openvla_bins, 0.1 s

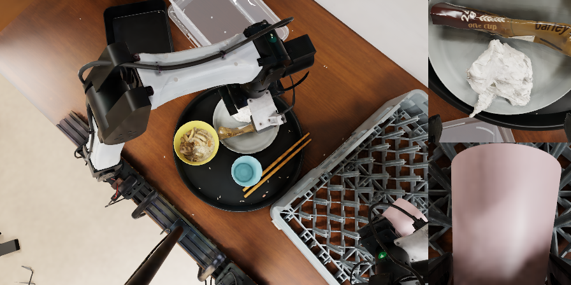R 397 200 621, 47 -29 83, 66 75 -11, 70. L 85 -108 685, 0 15 99, -92 40 -6, 92. Camera 769, -1 -15 -99

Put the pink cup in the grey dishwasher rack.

129 129 128 128 128 128 225 129 130 140 128 129 133 255
